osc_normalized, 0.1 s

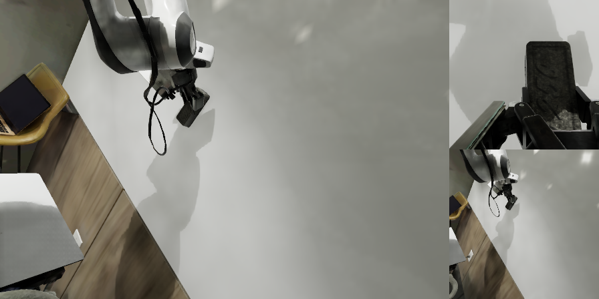R 661 80 422, 79 6 -61, -2 100 7, 49. Camera 139 -410 537, 84 48 -24, 53 -65 55

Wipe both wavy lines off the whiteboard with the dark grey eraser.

[-0.003, -0.088, -0.002, -0.025, 0.004, 0.002, 0.80]
